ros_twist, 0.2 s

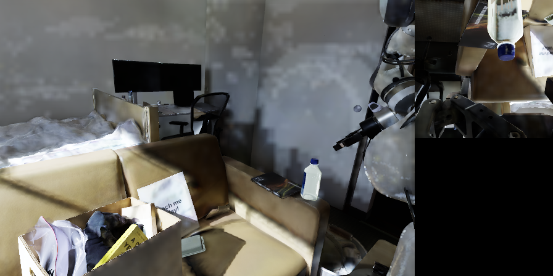R 365 -510 168, 70 22 -68, -25 97 5, 87. Camera 16 427 445, 76 -59 -28, -61 -79 2

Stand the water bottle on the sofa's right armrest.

twist: {linear: {x: -0.002, y: -0.001, z: 0.001}, angular: {x: 0.00, y: -0.01, z: 0.00}}
gripper: {position: 0.087}
